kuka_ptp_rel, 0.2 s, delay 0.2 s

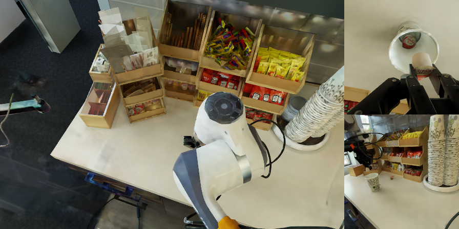R joints 69 -63 -62 -147 -59 108 26, 426 -5 170, 18 4 -98, -28 96 -1, 25. Camera 133 -9 841, 48 18 -86, 34 -94 -1

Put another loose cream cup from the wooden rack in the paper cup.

PTP_REL {A1 -0.62, A2 -0.28, A3 0.02, A4 -0.25, A5 -0.10, A6 -0.20, A7 -0.20}
GRIP(24.9)
